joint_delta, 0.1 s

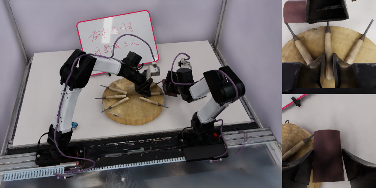R joints 16 69 11 34 8 25, 306 -228 70, 91 11 -40, -4 -94 -33, 66. L joints -48 119 81 -13 33 33, 276 -117 64, -6 -77 -64, -100 6 2, 15. Camera -739 62 1041, 72 -10 -69, -13 -99 0

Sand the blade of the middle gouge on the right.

R535370474314525527480 L497514488473491500485
